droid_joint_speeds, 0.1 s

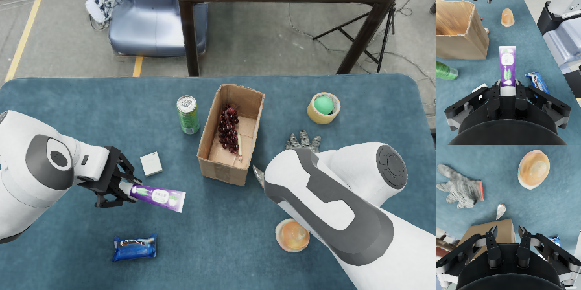R joints -8 1 18 -148 47 155 37, 473 -146 145, 18 35 -92, -91 42 -2, 51. L joints 46 3 -39 -143 -37 130 88, 428 210 139, -9 -51 -86, -99 15 1, 31. Camera 255 -7 871, 39 2 -92, 6 -100 0

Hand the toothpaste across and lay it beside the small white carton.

[-0.03, 0.24, 0.00, 0.07, 0.25, 0.13, -0.27, 0.40, 0.03, 0.21, 0.12, 0.07, 0.14, 0.08, 0.07, 1.00]
